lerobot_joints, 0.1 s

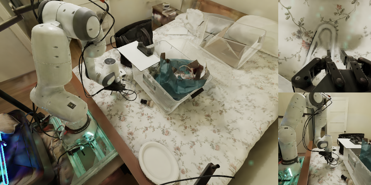R joints 25 27 1 -155 8 185 -25, 352 162 18, 5 2 -100, -69 73 -2, 30. Camera 88 -426 901, 36 43 -83, 77 -64 0
{"j1.pos": 25.2, "j2.pos": 27.5, "j3.pos": 1.3, "j4.pos": -154.8, "j5.pos": 8.3, "j6.pos": 185.3, "j7.pos": -24.8, "grip.pos": 34}

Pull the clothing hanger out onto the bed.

{"j1.pos": 24.7, "j2.pos": 29.9, "j3.pos": 1.8, "j4.pos": -153.7, "j5.pos": 8.3, "j6.pos": 187.7, "j7.pos": -24.8, "grip.pos": 34}
